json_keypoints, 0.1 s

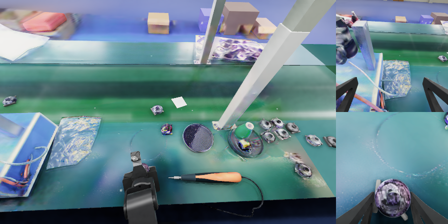R 376 -84 13, 61 13 -78, 21 -98 0, 53. L 357 239 261, 94 -1 -35, 0 -100 4, 99. Camera 258 -157 541, 59 -5 -81, -4 -100 3
{"right": {"points": [302.8, -100.1, 107.2, 368.3, -48.5, 13.4, 383.7, -120.3, 13.4]}, "left": {"points": [244.7, 239.8, 302.6, 357.5, 179.2, 263.3, 357.1, 298.4, 259.1]}}

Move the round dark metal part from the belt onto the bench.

{"right": {"points": [303.2, -100.7, 107.0, 364.9, -35.9, 12.4, 386.1, -134.4, 12.4]}}
